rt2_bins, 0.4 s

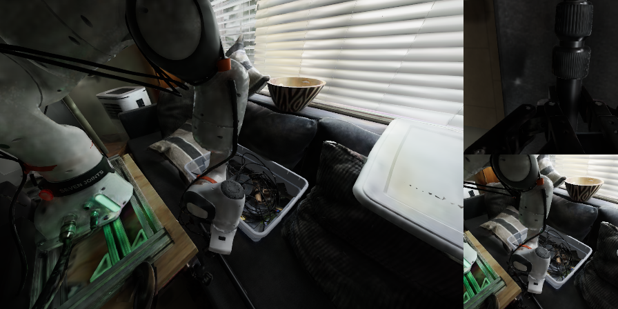R 183 -247 -282, -25 7 -97, 96 -8 -26, 25. Camera 101 -474 369, 52 60 -61, 72 -69 -6

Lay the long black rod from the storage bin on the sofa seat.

0 128 128 127 128 128 129 254
